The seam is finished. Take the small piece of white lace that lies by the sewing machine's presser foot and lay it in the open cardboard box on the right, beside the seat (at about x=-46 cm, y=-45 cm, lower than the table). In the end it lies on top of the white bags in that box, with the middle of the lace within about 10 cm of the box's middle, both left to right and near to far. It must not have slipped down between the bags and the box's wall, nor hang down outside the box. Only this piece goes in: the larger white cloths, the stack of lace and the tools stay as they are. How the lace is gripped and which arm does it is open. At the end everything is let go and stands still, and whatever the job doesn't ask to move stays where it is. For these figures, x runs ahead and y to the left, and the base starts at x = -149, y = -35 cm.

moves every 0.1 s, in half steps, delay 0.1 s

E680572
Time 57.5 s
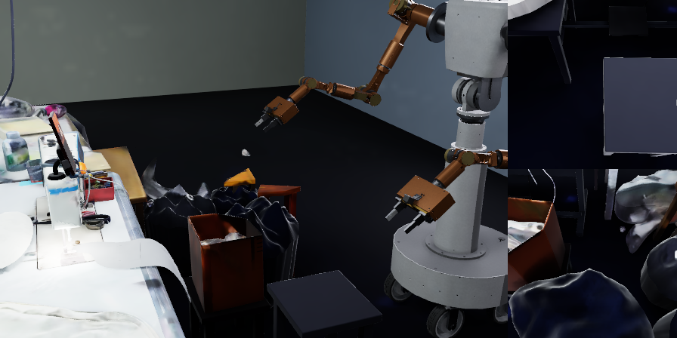C520 R505670827425558468461500592084e633651885 L603688629426561470464501593084e736655677 E504537

L509508499 E680572
R502504501 L510510499 E636529
L506506500 E566502
L503504498 E516500
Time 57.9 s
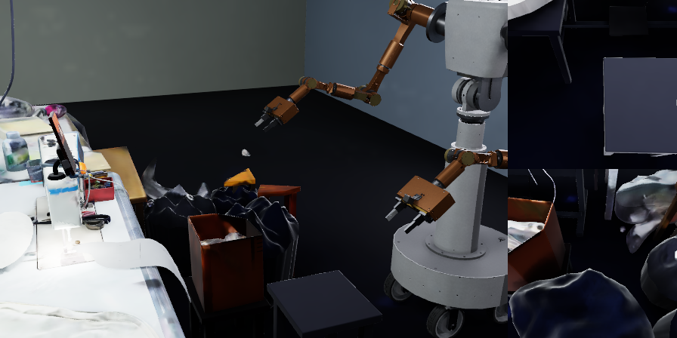C520 R505670827425558468461500592084e633651885 L603688629426561470464501593084e736655677 E533550

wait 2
B504502494
B509504489
B514505484
B517507483
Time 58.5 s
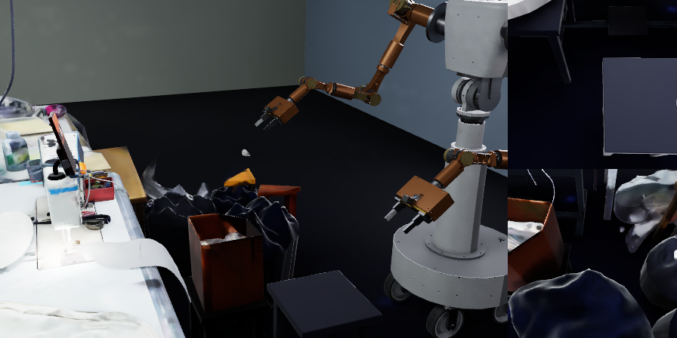C520 R505670828425558468461500592084e633651885 L602689629426561471464501593084e734655677 E536550

B518507481
B518507481
B518507481
B518507481
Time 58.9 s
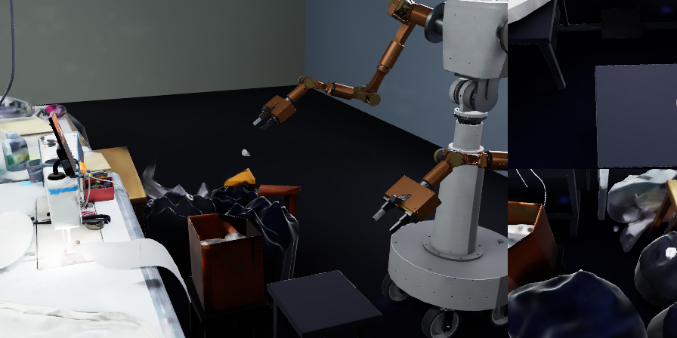C520 R502670833424558471465500593084e633651885 L592689630425561473467501595084e727655673 E536550

B518507481
B518507481
B518507480
B518508480
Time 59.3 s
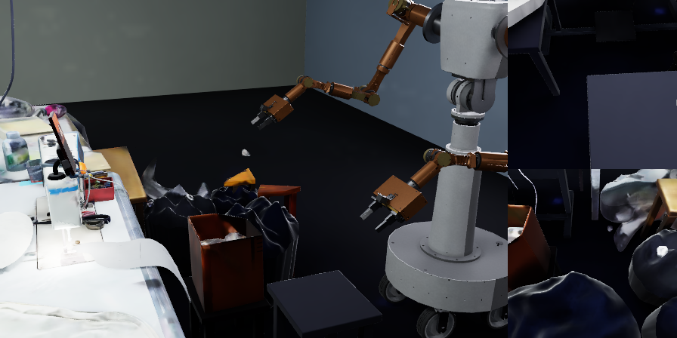C520 R500670837423558474468500595084e632651885 L583689632424561476471501596084e719655670 E536550

B518508481
B518508481
B518507481
B518507481
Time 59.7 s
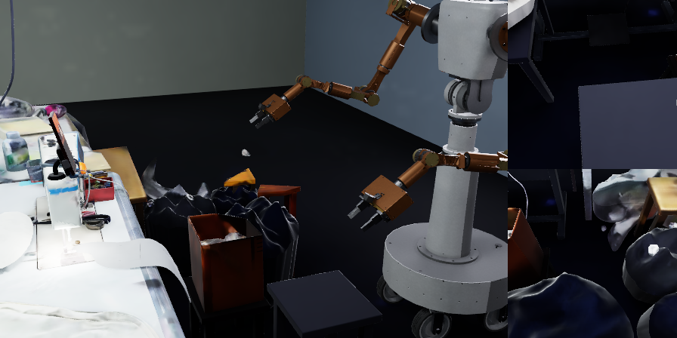C520 R498670842422558477471500596084e632651885 L573689634424561479474501597084e710655666 E536550

B518507480
B518507480
B518508480
B518508481
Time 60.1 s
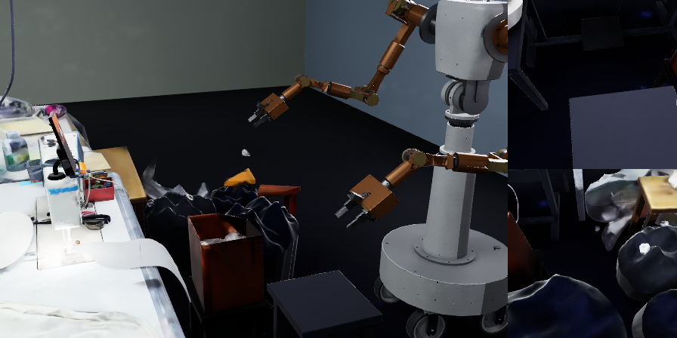C520 R496670847421558479475500597084e631651885 L563689636423561482478501598084e702655664 E536550

B518508481
B518507481
B518507481
B518507481
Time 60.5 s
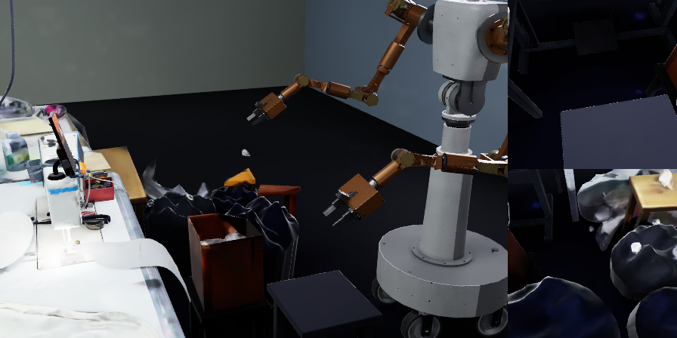C520 R494670852420558482478500598084e631651885 L554689638422561485482501598084e693655661 E536550

B518508481
B518508480
B518508480
B518507480
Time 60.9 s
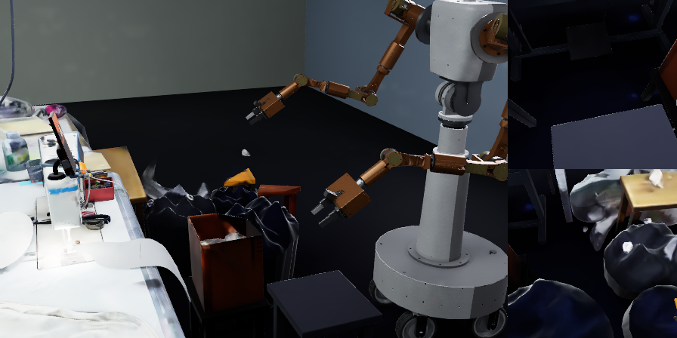C520 R493670856420558485482500598084e630651885 L544689641422561487485501599084e684655659 E536550

B518507481
B518507481
B518508481
B518508481
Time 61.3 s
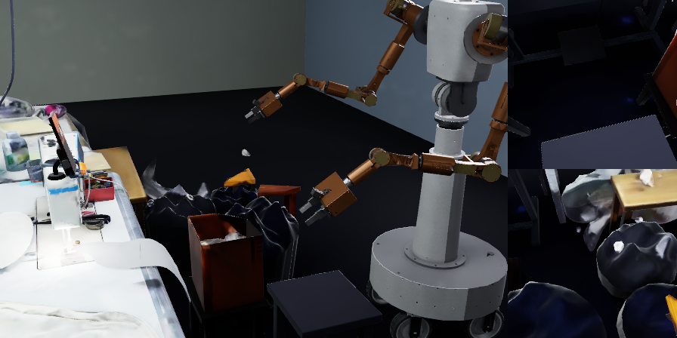C520 R491670862419558488486500599084e630651885 L535689644421561490489501599084e676655657 E536550

B518508481
B518508480
B518507480
B518507481
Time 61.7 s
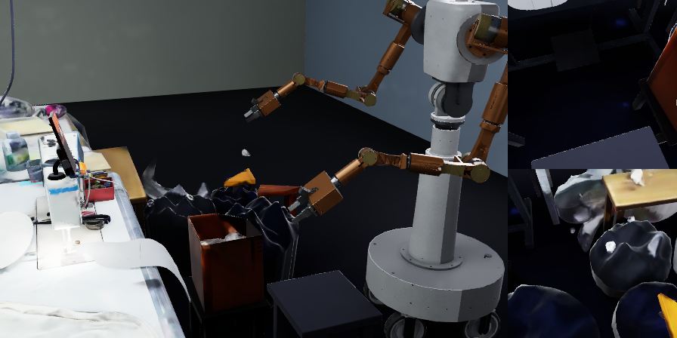C520 R490670866419558491489500599084e629651884 L526689648421561493492501600084e667655655 E536550

B518507481
B518508481
B518508481
B518508480
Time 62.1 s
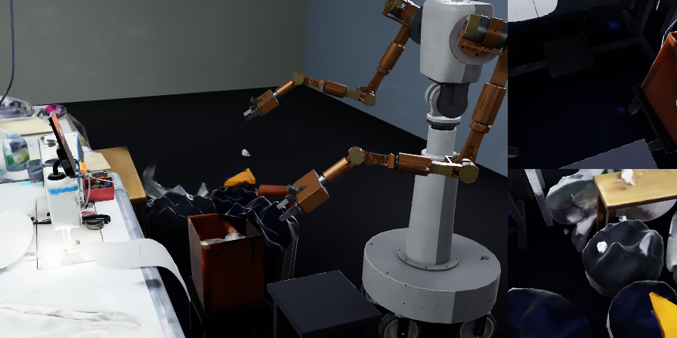C520 R489670872419558494493500600084e629651885 L517689652421561496496501600084e658655654 E536550

B518508480
B518507480
B518507481
B518507481
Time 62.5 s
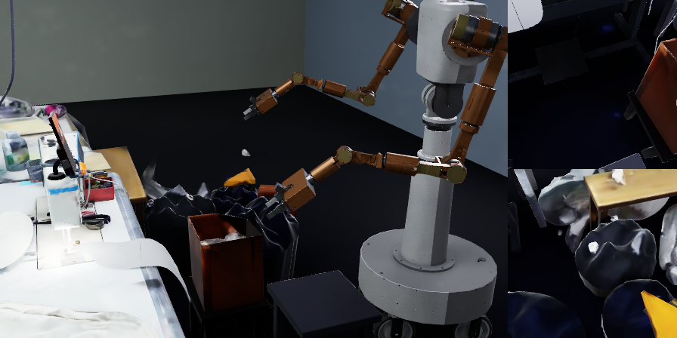C520 R488670877419558497497500600084e629651884 L508689656421561499500501600084e649655653 E536550

B518507481
B518507481
B518507481
B518507481
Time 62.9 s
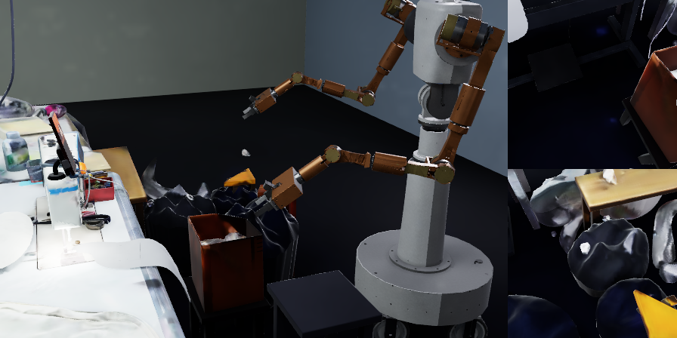C520 R487670882419558500500500600084e628651884 L499689661421561502503501600084e640655652 E536550

B518507481
B518507480
B518507480
B518506480
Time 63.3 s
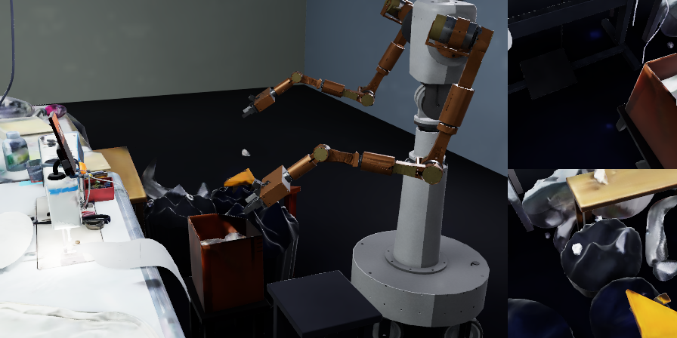C520 R487670887419558503504500600084e628651884 L491689665421561505507501600084e631655652 E536550

B518506481
B518506481
B518506481
B519506481
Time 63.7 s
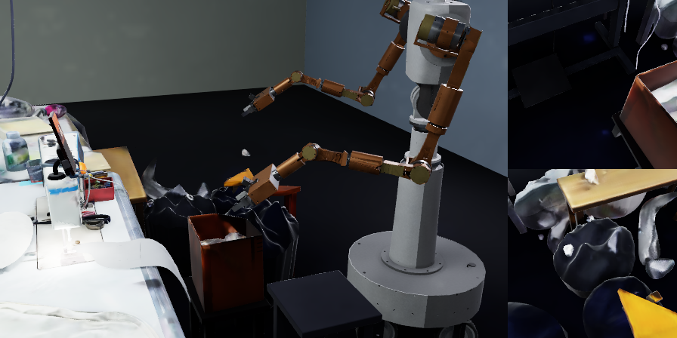C520 R487670892419558506508500600084e627651884 L482689670421561508511501599084e622655652 E536550

B519506480
B519506480
B519506480
B518506481
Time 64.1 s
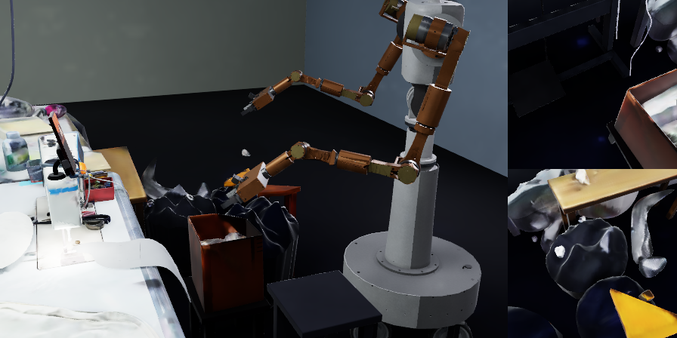C520 R487670897419558509511500599084e627651884 L474689676422561511514501599084e613655652 E536550

B518506481
B518506481
B518506481
B519506481
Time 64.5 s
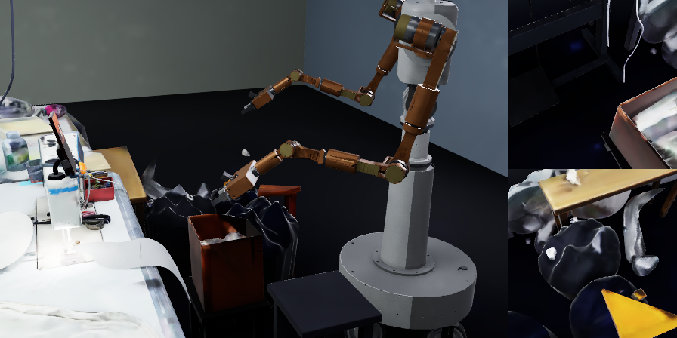C520 R487670902419558512515500599084e626651884 L466689682422561513518501598084e604655653 E536550

B519506481
B519506481
B519506480
B518506480
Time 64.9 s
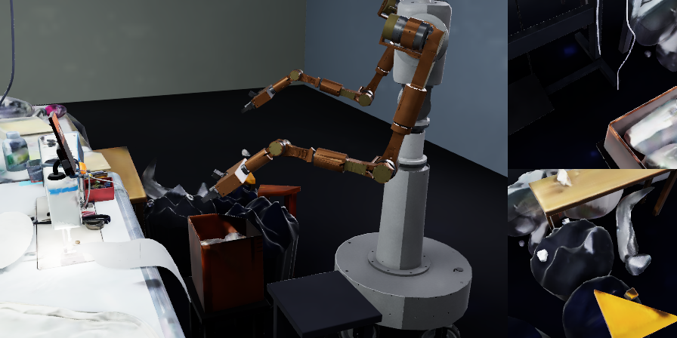C520 R487670907420558515518500598084e626651884 L458689688423561516522501598084e595655654 E536550

B518507480
B518507481
B518507481
B519506481
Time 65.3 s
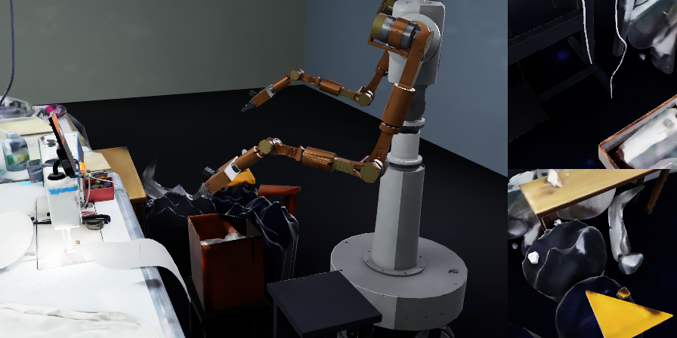C520 R488670912421558518522500598084e625651884 L451689694423561519525501597084e587655655 E536550

B519506481
B519506480
B519506480
B518506481
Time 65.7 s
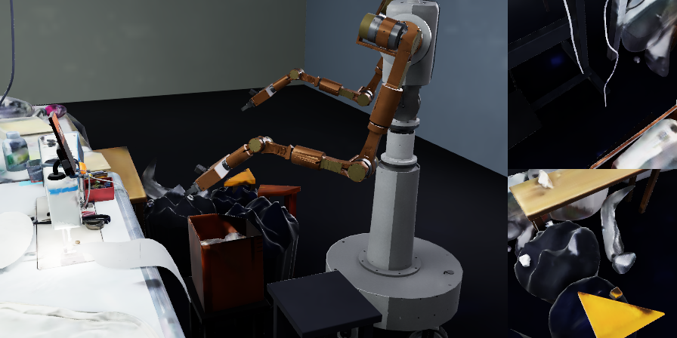C520 R488670917421558521526500597084e625651884 L444689701424561522529501596084e578655657 E536550

B518506481
B514505486
B509503491
B505502495
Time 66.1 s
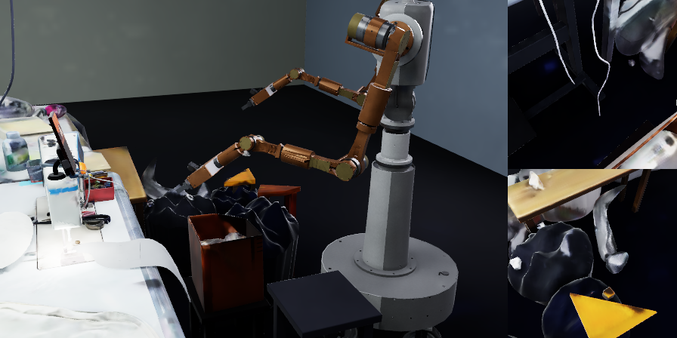C520 R489670922422558523529500596084e625651884 L437689707425561524532501595084e570655659 E536550

hold
hold
hold
hold
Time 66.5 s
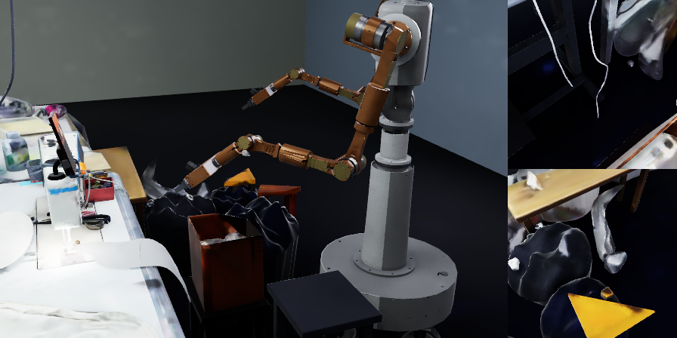C520 R489670923422558524529500596084e625651884 L436689708425561525532501595084e568655659 E536550

hold
L497494484500498500480
L491488468498494499480
L483482442496490499492
L479478426498488499500e484492464
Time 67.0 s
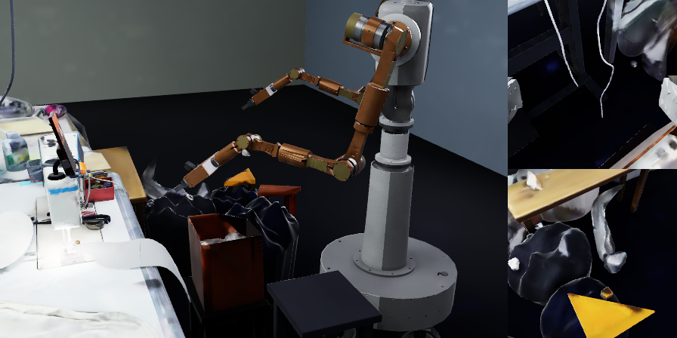C520 R489670923422558524529500596084e625651884 L435687703425562522530502595066e568654657 E536550

L474470408496486499500e480490456
L470466394494484498500
L469466392496484499500
L469466392497482497500
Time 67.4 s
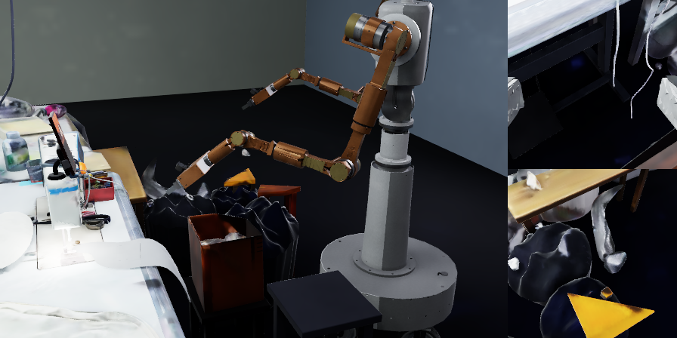C520 R489670923422558524529500596084e625651884 L429681683423563512519504598065e564652650 E536550

L468468389497482497500
L467468391497482497500
L466474389498480493500
L463480390497480491500
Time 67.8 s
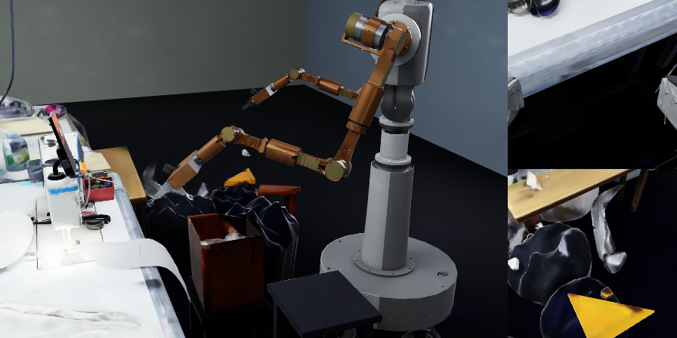C520 R489670923422558524529500596084e625651884 L423675660425566500506506600065e557649642 E536550

L462492389498480487500
L459502391501480484500
L459516403504480480500
L461526416507480479500
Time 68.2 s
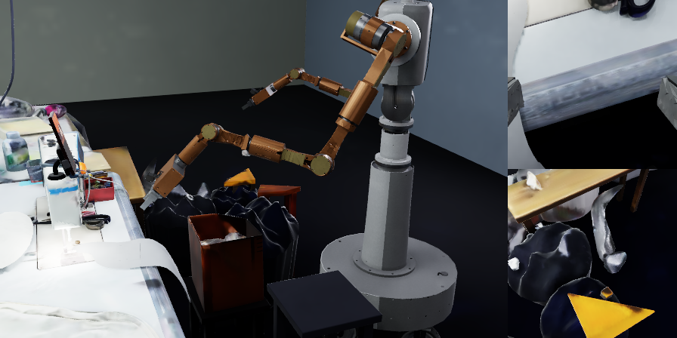C520 R489670923422558524529500596084e625651884 L415675636433574489491507599065e545642636 E536550

L465528432509484480500
L468526442510486482500
L475522452509488484500
L480516464508490488500
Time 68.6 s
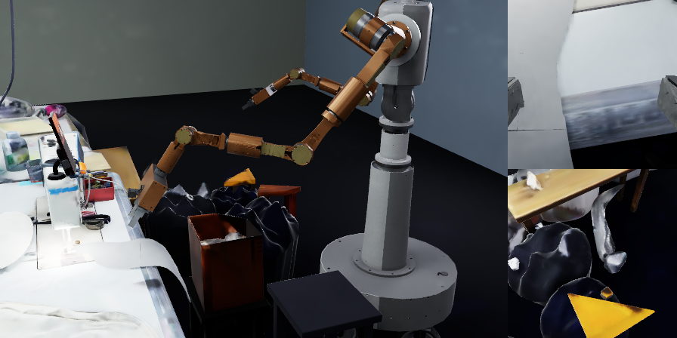C520 R489670923422558524529500596084e625651884 L409682622447584487480503598065e531634635 E536550

L489506482504494493500
L495500496
hold
hold
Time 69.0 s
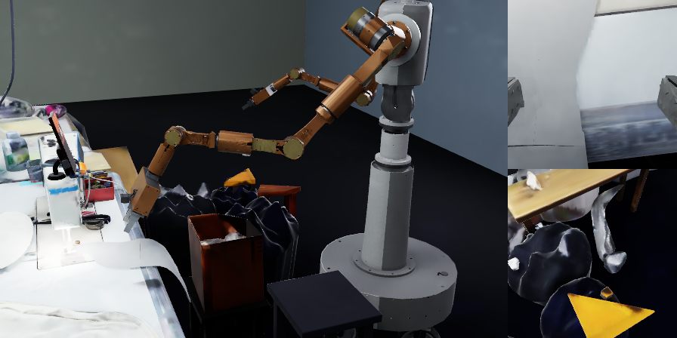C520 R489670923422558524529500596084e625651884 L407683618451586487476501597065e525630635 E536550

hold
hold
L485510495500500500484
L468520490500500500484
L469520492500500500494
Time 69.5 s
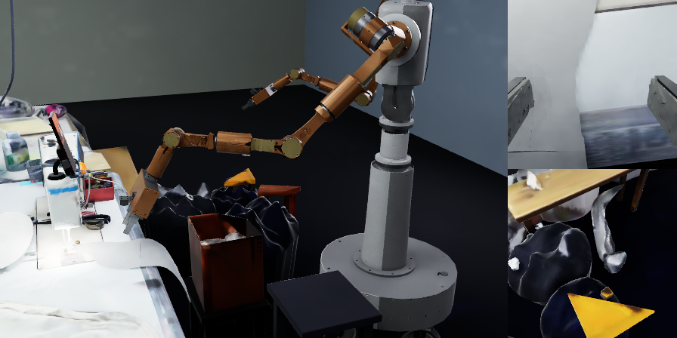C520 R489670923422558524529500596084e625651884 L405686618452587487476501597053e524629635 E536550

L478518495
L490512497
L496504499
hold
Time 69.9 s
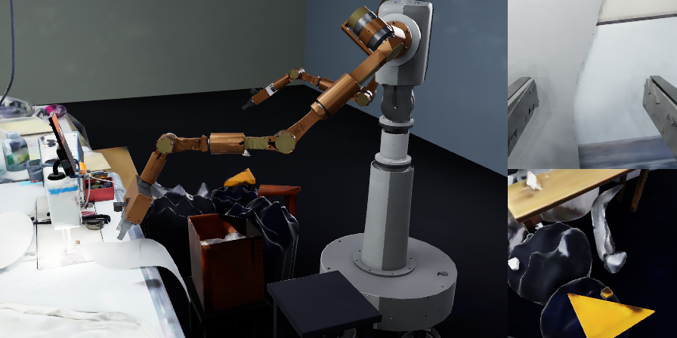C520 R489670923422558524529500596084e625651884 L402689617452587488476501597050e520627637 E536550

hold
hold
L500504500
L500508500
L500510500
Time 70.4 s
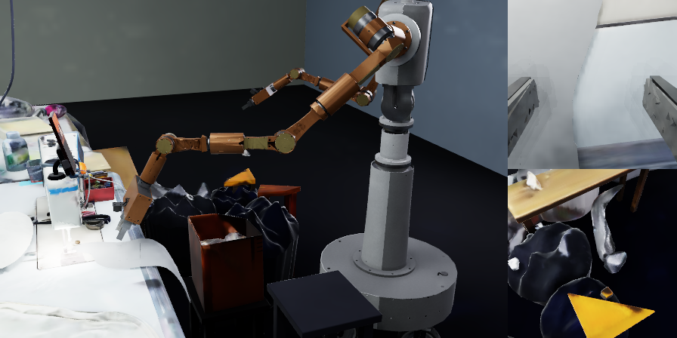C520 R489670923422558524529500596084e625651884 L401689617452587488476501597050e520626637 E536550

L500508500
L500508500
L500510500
L500510500
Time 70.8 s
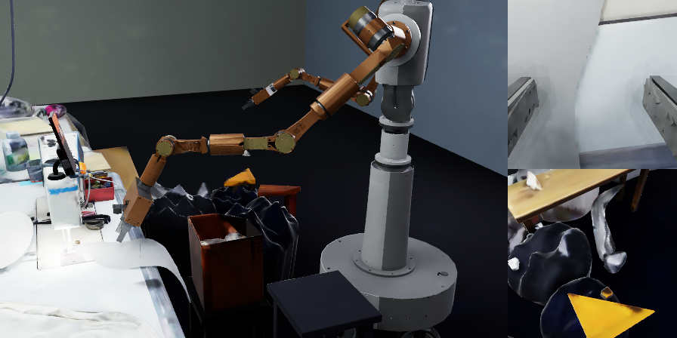C520 R489670923422558524529500596084e625651884 L401691617452587488476501597050e520626637 E536550

L500508500
L500508500
L500510500
L499512502
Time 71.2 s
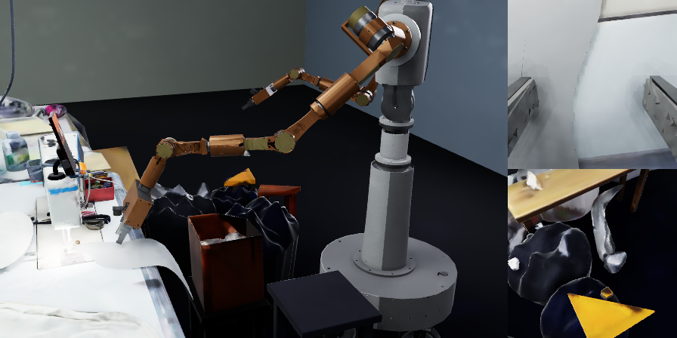C520 R489670923422558524529500596084e625651884 L401692616451586487477501597050e519626637 E536550

L500500500
L500500500
hold
hold
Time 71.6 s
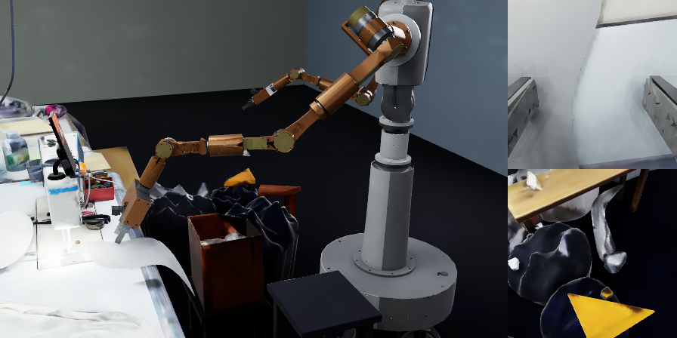C520 R489670923422558524529500596084e625651884 L400692617450586488477501597050e519626638 E536550

L500502500500500500460
L500500500500500500460
L500500500500500500470
L502502501500500500487
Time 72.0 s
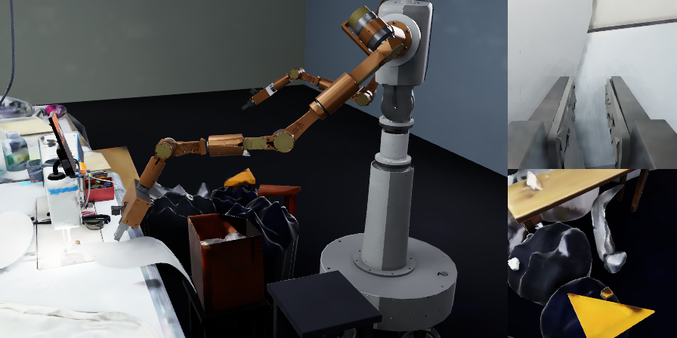C520 R489670923422558524529500596084e625651884 L399692617450586488477501597011e519626638 E536550

L502502501500500500493
L500500500500500500493
L500500500500500500493
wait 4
L501492496
L501484492
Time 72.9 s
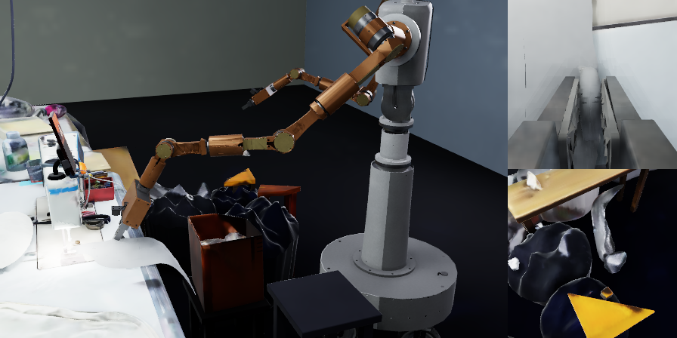C520 R489670923422558524529500596084e625651884 L400692617450586488477501597009e519626637 E536550

L504470482
L505458472
L506444460
L509434452
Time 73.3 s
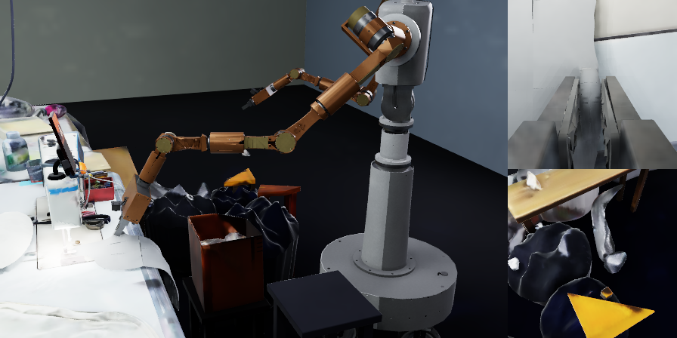C520 R489670923422558524529500596084e625651884 L401686613451586488477501597009e520625634 E536550

L509426444
L510422440
L509420438
L509422438
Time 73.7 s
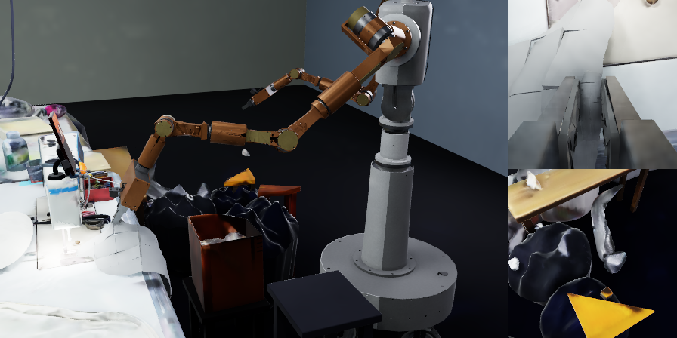C520 R489670923422558524529500596084e625651884 L403670602451586488477501597008e520621626 E536550

L508430442
L506434447
L504450459
L503464470
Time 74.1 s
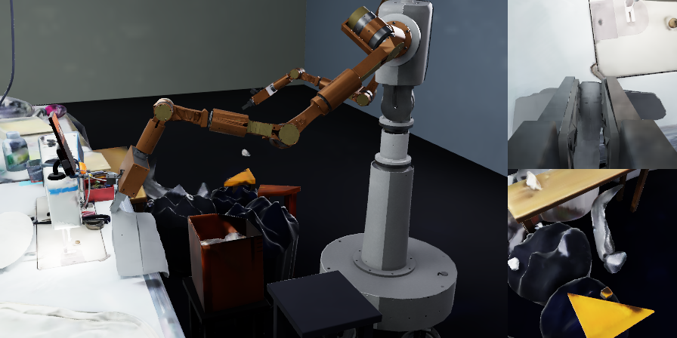C520 R489670923422558524529500596084e625651884 L406657589451586487477501597008e520615619 E536550

L503480484
L499494496
hold
hold
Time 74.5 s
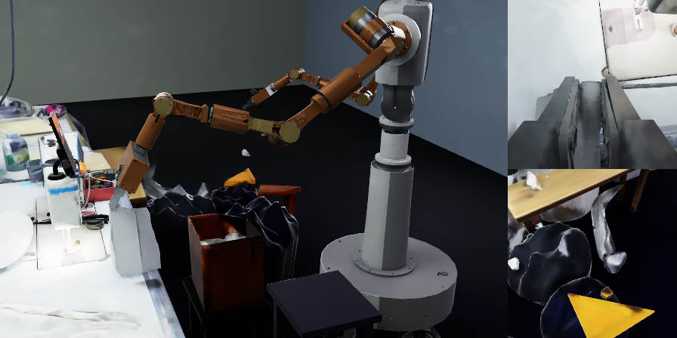C520 R489670923422558524529500596084e625651884 L406654587451586487477501597008e520613617 E536550

hold
hold
hold
L515502511
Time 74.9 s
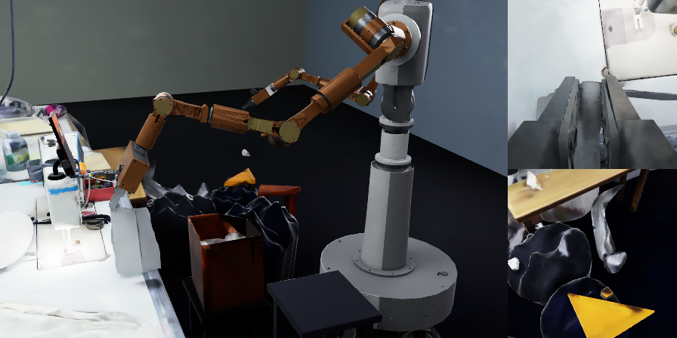C520 R489670923422558524529500596084e625651884 L406654587451586487477501597008e520614617 E536550

L529504522
L547510532
L559514538
L568516544
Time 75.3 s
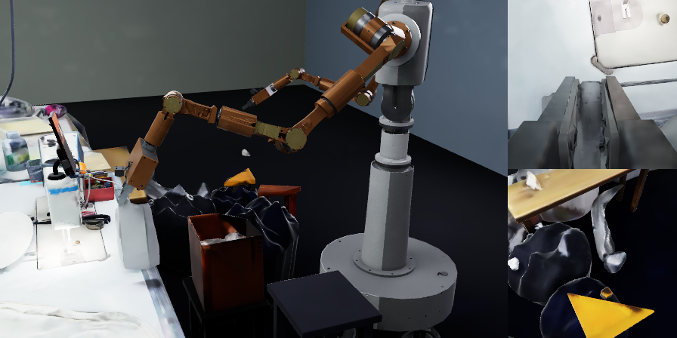C520 R489670923422558524530500596084e625651884 L412653593450586488477500597008e526619617 E536550

L571516548
L573516548496508499493
L573516548494514500493
L576518558491520501493
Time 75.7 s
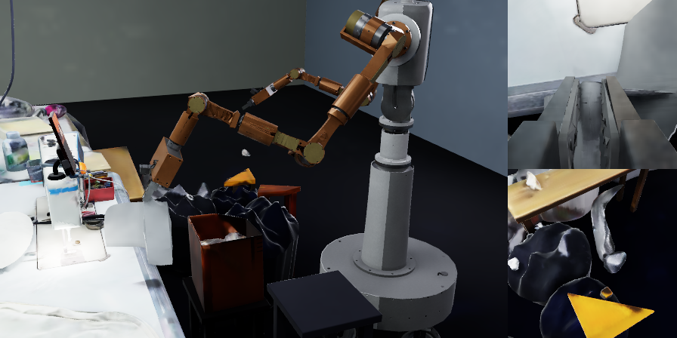C520 R489670923422558524530500596084e625651884 L427656603450586488480502598008e539629617 E536550

L580520567489526501493
L575522580492530500493
L568522591492532498493
L557524600497532497493
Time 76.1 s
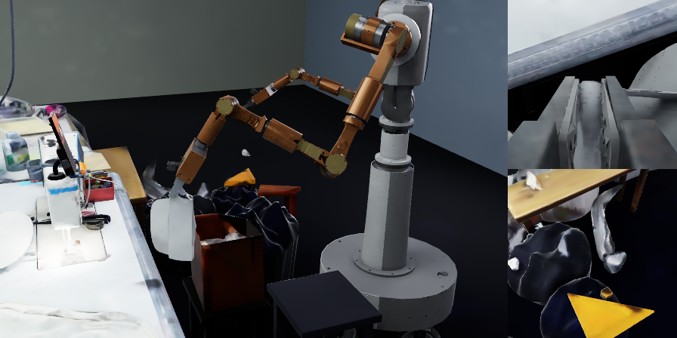C520 R489670923422558524530500596084e625651884 L442659618447584493500509600008e554637617 E536550

L547524605499532497493
L530522610500532500493
L521522614502530501493
L516522614503528499493
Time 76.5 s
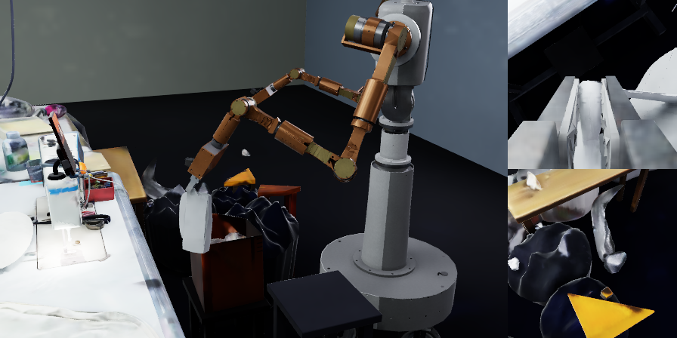C520 R489670923422558524529500596084e625651884 L451664641448585504524510597008e561641620 E536550

L515522614503528499493
L512522615504530499493
L514522616504530499493
L516524614503528499493
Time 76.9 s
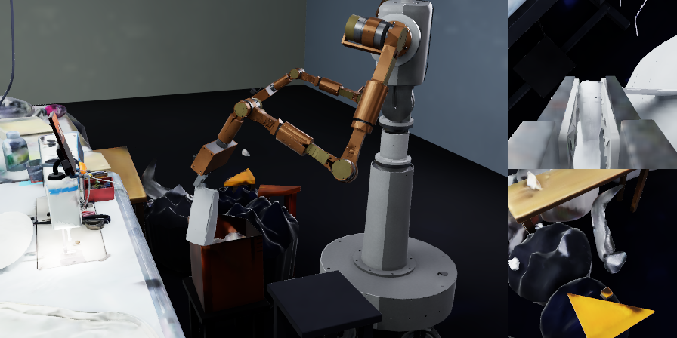C520 R489670923422558524529500596084e625651884 L455670667452586518547508588008e560644627 E536550

L517526612503526499493
L519528613503526497493
L521530614501528496493
L523532612501528496493
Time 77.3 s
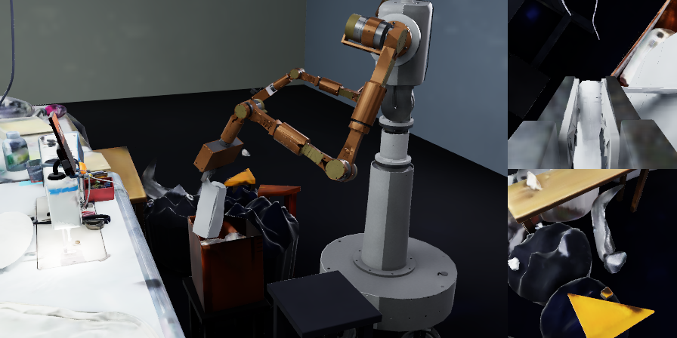C520 R489670923422558524529500596084e625651884 L458675688457586527562506579008e558646634 E536550

L525534608501526496493
L525538608502526494493
L525540608500526494493
L516542608497526495493
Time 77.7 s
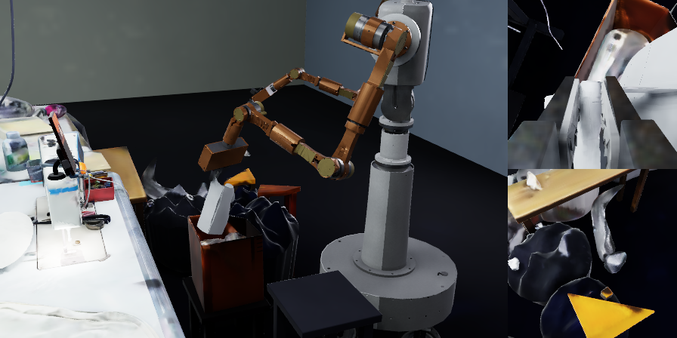C520 R489670923422558524529500596084e625651884 L464683711467588535576503565008e554648643 E536550

L510544608495526494493
L504540594495522494493
L497536581495518494493
L495526561495514496493
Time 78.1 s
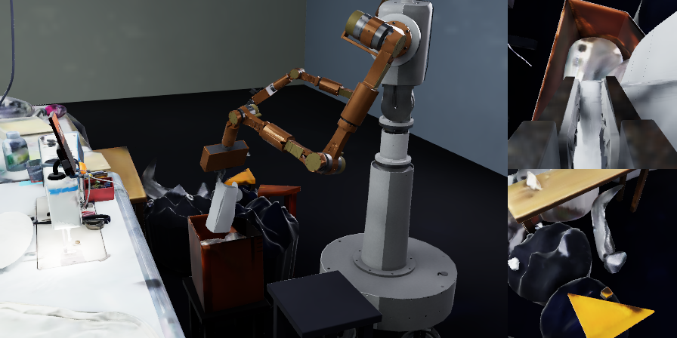C520 R489670923422558524529500596084e625651884 L466693732477590537586501550008e547647655 E536550

L496518545494510498493
L499510523
L500502508
hold
